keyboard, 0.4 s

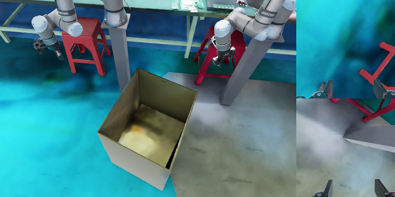R 491 887 871, 37 92 10, 86 -38 33, 67. L -577 925 965, -5 97 23, -50 -22 83, 67. Camera 1555, 1 83 56, 100 -1 0

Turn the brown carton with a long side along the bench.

R> a64 f12 s68 i2 e7 j5 L> f1 w1
